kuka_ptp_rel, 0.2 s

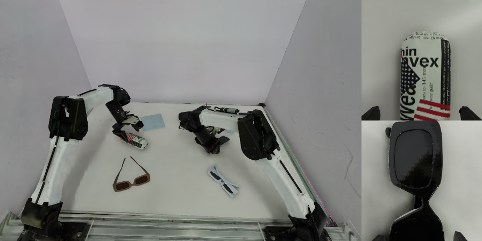R joints 42 145 121 -77 27 93, 382 -162 20, 18 -44 -88, -77 -62 15, 64. L joints -12 143 126 -79 25 105, 435 239 48, -18 -38 -90, -90 43 0, 80. Camera -178 -8 679, 76 0 -66, 1 -100 1

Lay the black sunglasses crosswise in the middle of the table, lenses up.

R: PTP_REL {A1 0.01, A2 0.05, A3 -0.17, A4 0.23, A5 0.19, A6 -0.03}
R: GRIP(63.5)
L: PTP_REL {A1 0.35, A2 0.40, A3 2.06, A4 -1.96, A5 -0.04, A6 0.40}
L: GRIP(80.5)
